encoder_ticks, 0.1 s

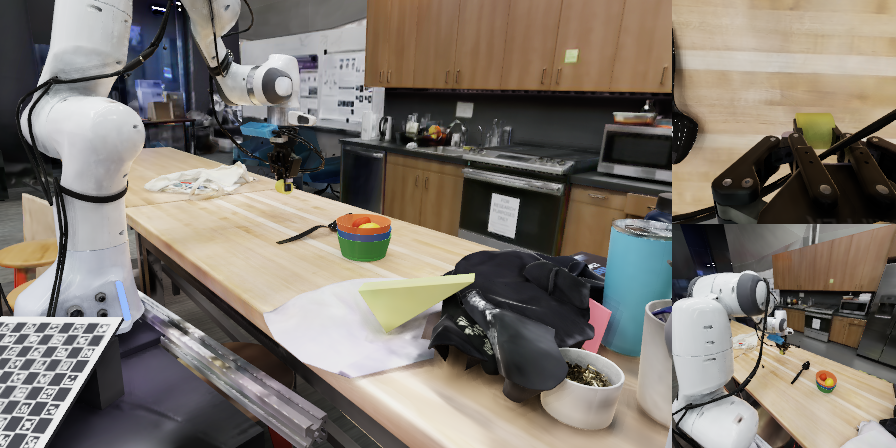R joints 7 13 6 -121 -2 134 23, 558 130 92, -2 0 -100, 15 99 0, 30. Camera -303 -841 344, 72 64 -27, 67 -74 1
2131,2195,2115,677,2029,3569,2306,30

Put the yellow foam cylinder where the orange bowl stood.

2124,2191,2116,673,2032,3575,2300,0
